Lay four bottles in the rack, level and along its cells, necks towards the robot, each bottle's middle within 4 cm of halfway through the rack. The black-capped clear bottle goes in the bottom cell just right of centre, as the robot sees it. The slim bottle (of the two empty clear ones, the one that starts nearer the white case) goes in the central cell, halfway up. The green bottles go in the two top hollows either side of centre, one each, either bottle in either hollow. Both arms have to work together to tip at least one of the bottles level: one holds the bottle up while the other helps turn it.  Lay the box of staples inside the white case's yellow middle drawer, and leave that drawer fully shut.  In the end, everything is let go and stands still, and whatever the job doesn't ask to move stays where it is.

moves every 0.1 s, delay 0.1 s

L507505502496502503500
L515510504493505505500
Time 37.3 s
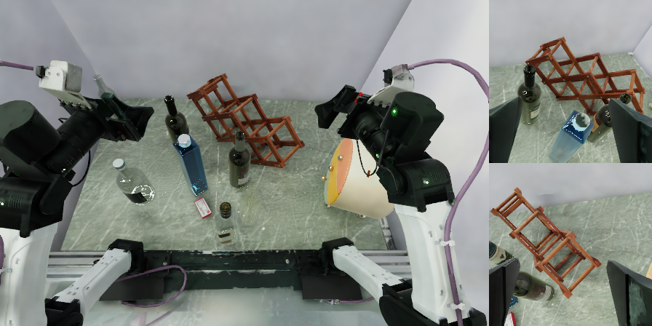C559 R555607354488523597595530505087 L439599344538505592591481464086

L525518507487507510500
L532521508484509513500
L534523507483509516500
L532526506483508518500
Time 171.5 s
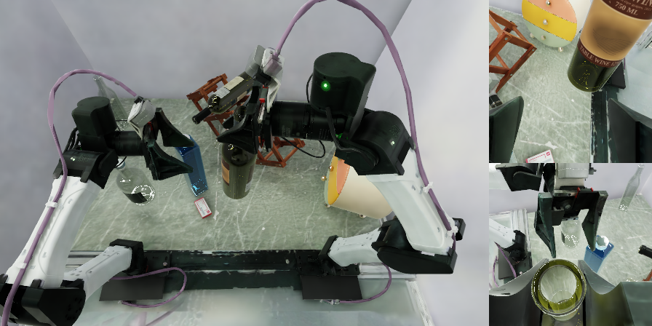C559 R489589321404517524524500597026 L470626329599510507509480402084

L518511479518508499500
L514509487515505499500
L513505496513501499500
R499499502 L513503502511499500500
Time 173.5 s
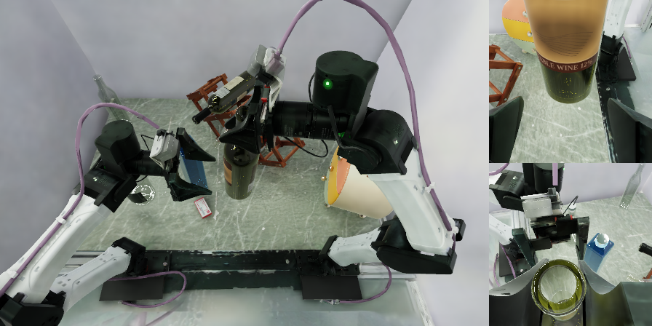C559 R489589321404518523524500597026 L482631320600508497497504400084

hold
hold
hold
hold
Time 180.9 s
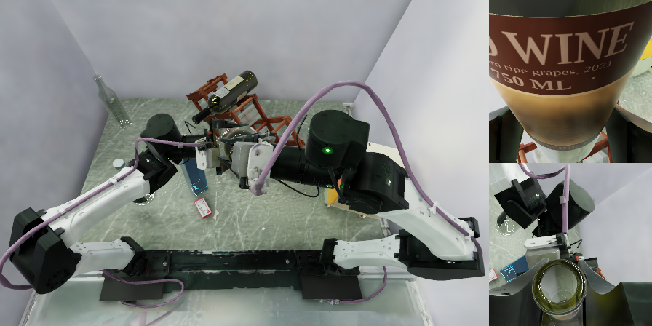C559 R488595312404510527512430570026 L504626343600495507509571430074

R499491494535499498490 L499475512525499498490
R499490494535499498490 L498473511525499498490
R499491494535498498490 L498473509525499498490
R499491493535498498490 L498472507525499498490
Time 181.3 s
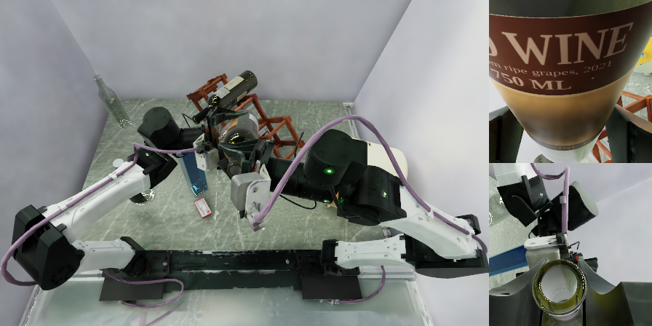C559 R487596309404506526509415552026 L503618347599491508512585449074

R499491492535498498490 L498471505525499499490
R499491491536498498490 L498470502525499499490
R499490490536498499490 L497469500525499499490
R499491490535498499490 L497471498525499500490
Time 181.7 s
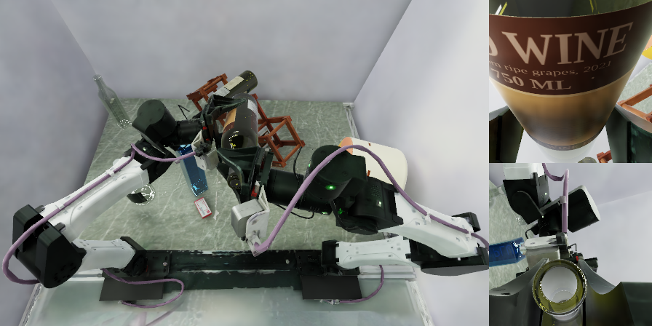C559 R487597306403502524505405530026 L502610349599487509515595471074

R498494489533498499490 L497470495525499500490
R498497488530498498490 L497470493524499501490
R502494491525498499490 L501479494518500501514
R505491494520499500490 L505487496511500501514
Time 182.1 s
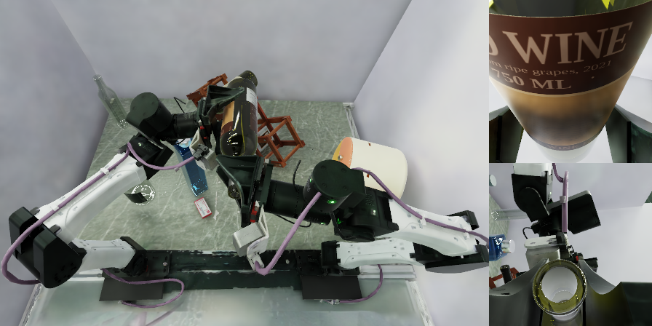C559 R487598304402498521504400508026 L501601348598484508517598493074

R509489496516500500490 L502496497506501502513
R511486497514500501490 L499502500503500502500
R512486497513500501490 L491507500
R511489497512499500490 L482508501
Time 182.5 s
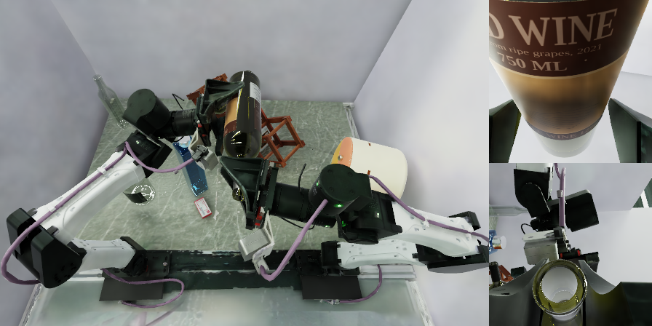C559 R489597303402496521505400501026 L500598347598483506517599500086

R510493498511500499490 L475510499
R509496499510500498490 L472514500
R509499498509500497490 L474515498498502502500
R508501499509500496490 L475515498498503501500
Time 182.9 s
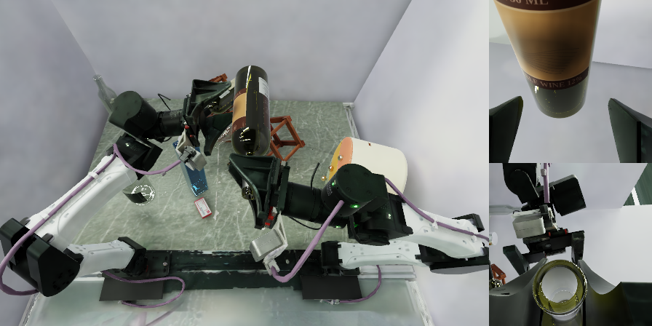C559 R493595302402492520508400499026 L493599347598484508516599503086

R508502498509499496490 L475514498498503501500
R508502499509500496490 L475514497498503501500
R514503505509502497490 L476508504497501502500
R520503512510504499490 L476503511497499502500
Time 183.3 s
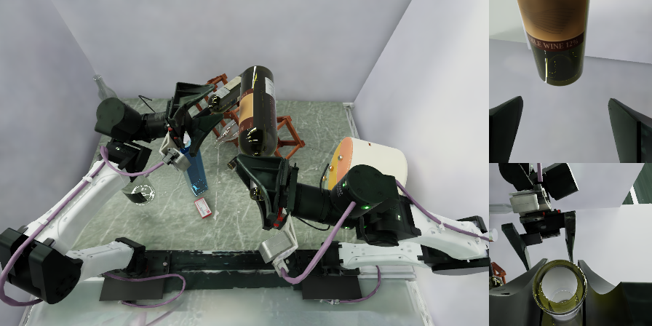C559 R497594302402491520508400499026 L484601348598484508516599504086

R513508526510510500490 L478497520496497502500
R503511536509514500490 L479493526495496502500
R491510538509515500490 L482489529495496501500
R485506540509515502490 L482489531495495501500
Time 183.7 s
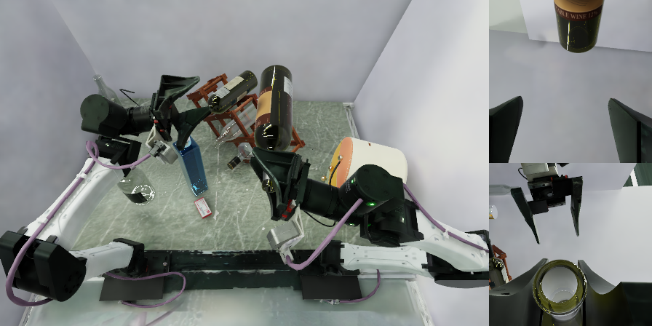C559 R503598310405490530510400498026 L476599353598485512515599505086

R483505542510515504490 L482491533494494501500
R484504544510516505490 L480491534494494501500
R490498532510512505490 L486496527493496501500
R494492531511512506490 L493503518492498501500
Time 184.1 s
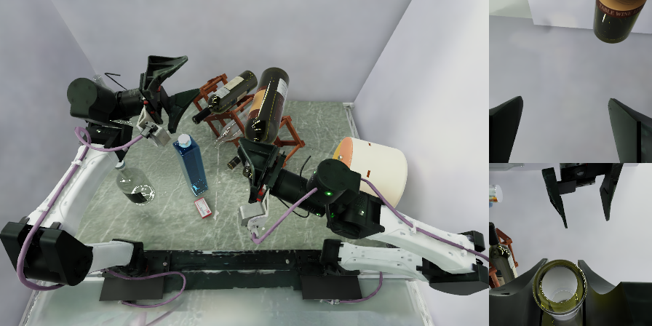C559 R496608322410493543507400497026 L470593361597484519515599507086

R495490532511512507490 L499509510492500501500
R492497539511514506490 L501509507493500501500
R492501534509512503490 L501508507493500501500
R491506533509512501490 L501507507494500501500
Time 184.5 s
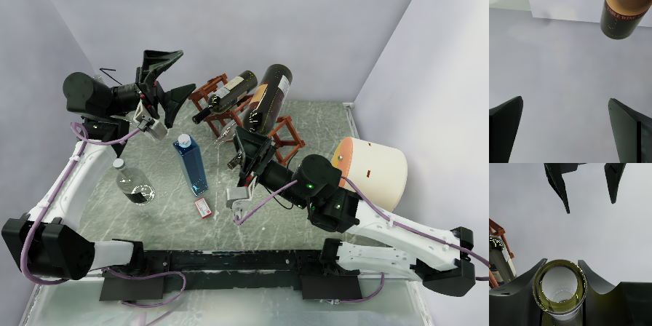C559 R493610332416487553512401494026 L468593364597485521514599505086

R492505532509511502490 L500506506495500500500
R492505537510513503490 L500505505497500500500
R494504531509511502490 L500504503
R495507532509512501490 L500502501
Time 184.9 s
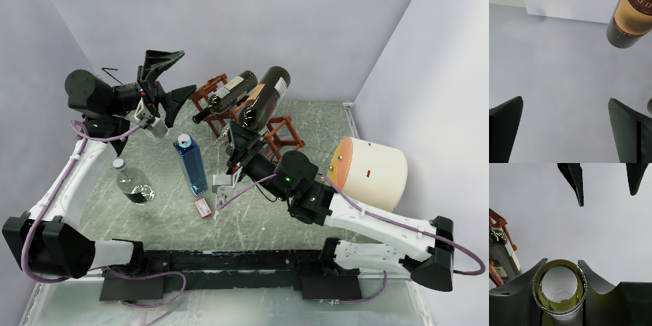C559 R489617342422486561512401493026 L468594365597486521514599501086

R496506532509511501490
R495507536510512502490
R497507530509511500490
R497511529509510500490
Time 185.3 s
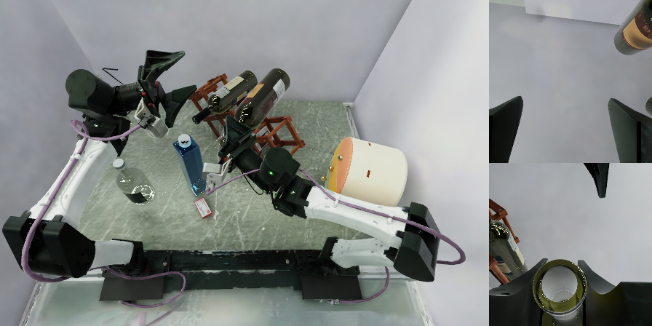C559 R486623352428484568514401491026 L468594365597486521514599500086

R497511529509509500490
R497512534510510501490
R498510528509508500490
R500512523508506498490
